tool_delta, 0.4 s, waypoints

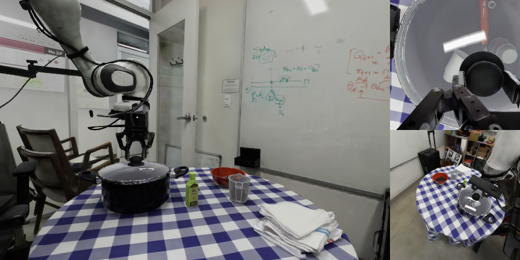R -211 177 679, 0 100 -1, 86 1 51, 46. Camera 338, 0 10 99, 100 -3 0

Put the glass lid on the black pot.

R502506507499501500459
